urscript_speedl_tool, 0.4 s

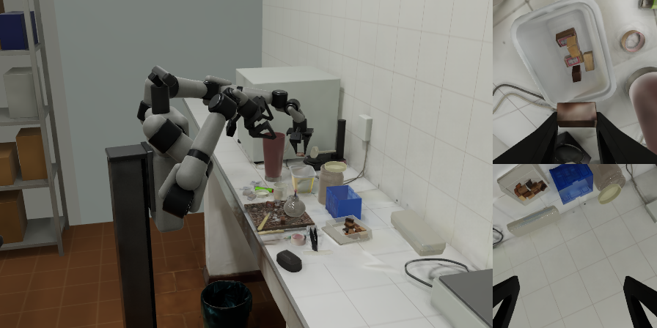R 78 431 1521, 70 63 33, -6 -41 91, 89. L 222 658 1954, 7 100 4, -96 5 27, 32. Camera 814, 0 34 94, 100 0 0

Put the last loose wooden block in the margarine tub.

speedl(in_tool([0.000, 0.000, 0.000, 0.00, 0.00, 0.00]), a=5) # right
rq_move(3) # right
speedl(in_tool([0.008, 0.001, 0.182, -0.12, 0.09, -0.48]), a=5) # left
rq_move(181) # left
